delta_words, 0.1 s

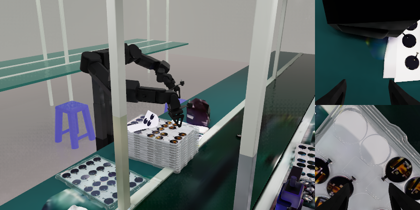R 117 657 1489, 23 97 1, 23 -4 -97, 50. L 153 695 2051, 47 86 -21, -40 -1 -91, 56. Camera 861, 0 34 94, 100 0 0

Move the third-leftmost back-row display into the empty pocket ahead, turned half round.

R right 11 near 27 tipaway 1 cw 6 tipright 1 close 1 L right 0 open 1
